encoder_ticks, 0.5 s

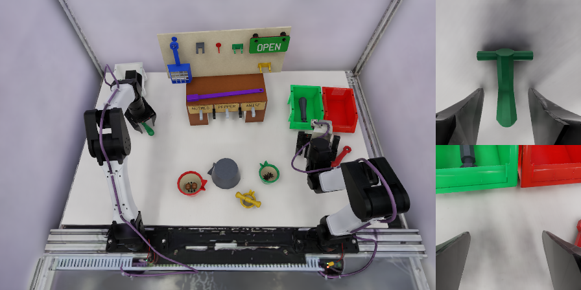R joints 8 89 16 50 25 1, 347 -322 43, 88 -29 -37, -25 -96 15, 84. L joints 4 130 104 -54 -7 -34, 449 337 16, 15 12 -98, 62 -78 0, 50. Camera -166 14 957, 49 3 -87, 1 -100 -3
2140,3059,2230,2615,2331,2055,84,2091,3531,3230,1437,1969,1659,50

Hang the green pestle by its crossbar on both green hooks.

2140,3059,2230,2615,2331,2055,84,2093,3531,3229,1442,1969,1659,45
